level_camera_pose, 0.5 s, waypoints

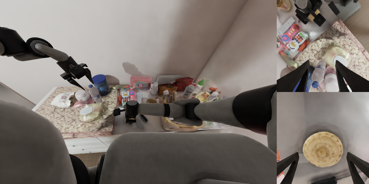R -59 569 284, -9 100 -2, -15 1 99, 89. L -253 270 308, 30 95 -5, -61 14 -78, 47. Base. Camera 604, 0 72 70, 100 -1 0
R485642321491600498485501599089 L437568327530595495439514422047 B500500500

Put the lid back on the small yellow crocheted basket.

R485647320492600497484501599090 L437568327530595495439515422048
